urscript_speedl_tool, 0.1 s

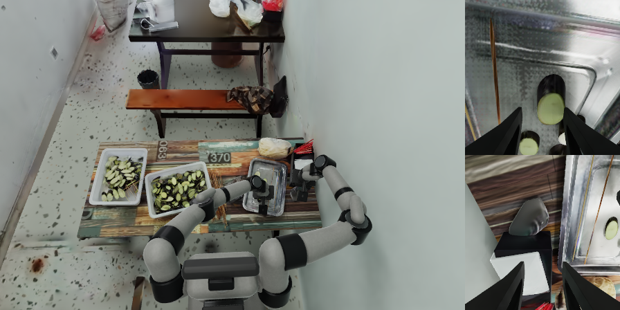R 325 1126 506, 1 100 9, -98 0 20, 35. L 164 1278 512, 1 98 18, -100 0 7, 38. Camera 1310, 1 86 51, 100 -1 0

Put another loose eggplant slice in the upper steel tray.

speedl(in_tool([0.000, 0.000, 0.000, 0.00, 0.00, 0.00]), a=5) # right
rq_move(156) # right
speedl(in_tool([-0.017, 0.014, -0.018, -0.04, -0.04, -0.01]), a=5) # left
rq_move(148) # left
